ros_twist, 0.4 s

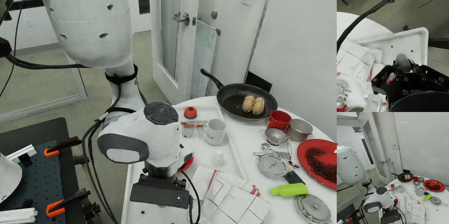R 404 -171 109, -1 1 -100, -81 58 1, 36. Camera 280 -451 710, 35 68 -65, 89 -46 0

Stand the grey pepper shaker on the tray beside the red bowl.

twist: {linear: {x: 0.053, y: 0.121, z: 0.022}, angular: {x: 0.00, y: 0.00, z: 0.00}}
gripper: {position: 0.000}
